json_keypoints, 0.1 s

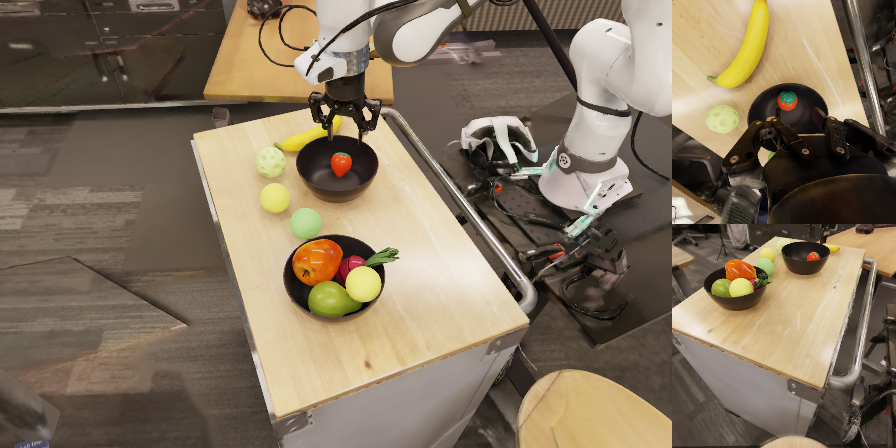R 529 -152 97, -2 0 -100, -81 59 2, 59. Camera 843 557 728, -25 -60 -76, -92 38 0
{"arm": {"points": [531.4, -152.1, 217.0, 560.6, -175.1, 96.2, 496.7, -128.2, 97.8]}}

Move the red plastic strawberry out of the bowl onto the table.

{"arm": {"points": [535.2, -155.6, 219.9, 566.6, -179.8, 99.9, 501.6, -134.0, 100.0]}}
